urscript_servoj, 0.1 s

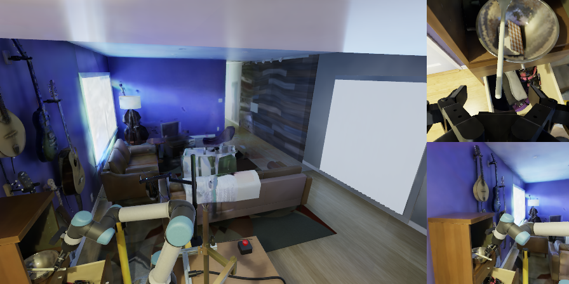R joints -197 -111 119 -128 -88 -4, 470 5 359, 49 -11 -86, -21 -98 0, 85. Camera -14 990 1245, -27 -91 -31, -96 29 0
servoj([-3.4441, -1.9362, 2.0714, -2.2313, -1.5294, -0.0763])
rq_move(0)

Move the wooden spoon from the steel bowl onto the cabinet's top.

servoj([-3.4429, -1.9332, 2.0736, -2.2340, -1.5308, -0.0740])
rq_move(3)
